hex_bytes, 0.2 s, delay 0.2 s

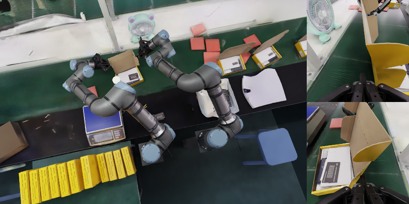R -118 1327 722, -68 71 -19, -27 0 96, 0. L -332 1348 666, 69 64 33, 43 0 -90, 0. Camera 1485, 1 97 25, 100 -1 0

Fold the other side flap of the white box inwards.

8187FB80A800800800FFF800800800800800800FFF
